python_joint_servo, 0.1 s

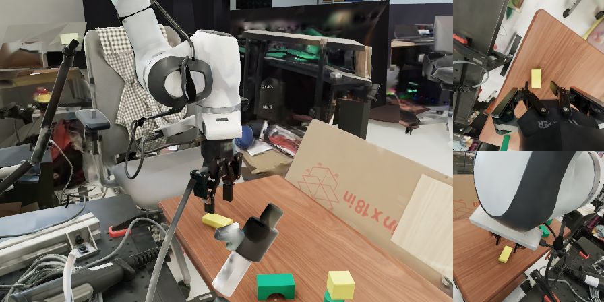R joints 43 32 -21 -133 29 160 56, 477 155 51, 0 -1 -100, 85 53 -1, 60. Camera 197 -553 479, 36 85 -38, 92 -39 0
arm.servo_j([0.758, 0.555, -0.368, -2.317, 0.502, 2.797, 0.980])
arm.gripper.move(0.060)

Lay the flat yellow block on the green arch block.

arm.servo_j([0.749, 0.561, -0.359, -2.312, 0.511, 2.797, 0.975])
